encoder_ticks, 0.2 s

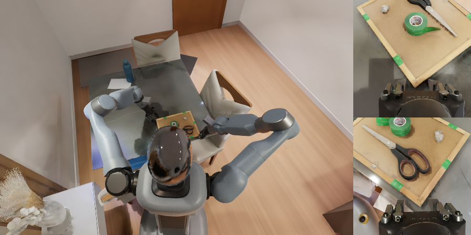R joints 63 47 -127 111 93 -16 -5, 442 -159 15, 23 36 -91, 84 -54 0, 48. L joints 133 64 -61 -65 -63 -15 55, 556 153 15, -9 -41 -91, -95 30 -4, 48. Camera -192 -31 1198, 55 3 -83, 4 -100 0
2761,2583,606,3312,3108,1864,1989,48,3557,2778,1357,1313,1335,1876,2669,48

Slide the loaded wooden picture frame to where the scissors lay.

2759,2584,608,3308,3107,1863,1986,27,3558,2778,1356,1313,1336,1876,2670,27
